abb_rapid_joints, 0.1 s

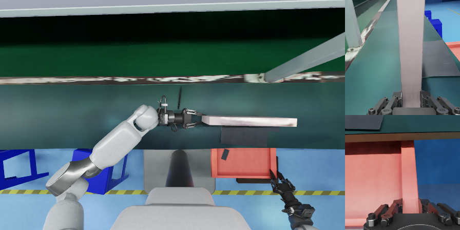R joints -143 65 55 99 35 8 -17, 28 -478 -39, 58 0 -82, -1 -100 0, 28. L joints 48 -60 23 -89 -6 1 42, 297 -123 40, -1 -91 -42, -100 3 -5, 30. Camera 296 0 849, 2 4 -100, -1 -100 -4
T_ROB_R: MoveAbsJ [-143.4,64.6,54.9,98.9,35.1,7.6,-16.9], vmax, fine, tool0;
T_ROB_R: g_MoveTo 27.6;
T_ROB_L: MoveAbsJ [47.8,-59.5,23.5,-89.3,-6.4,0.8,41.9], vmax, fine, tool0;
T_ROB_L: g_MoveTo 29.9;

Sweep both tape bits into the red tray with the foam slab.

T_ROB_R: g_MoveTo 0.0;
T_ROB_L: MoveAbsJ [51.5,-56.8,24.2,-94.6,-5.0,1.8,39.5], vmax, fine, tool0;
T_ROB_L: g_MoveTo 0.0;
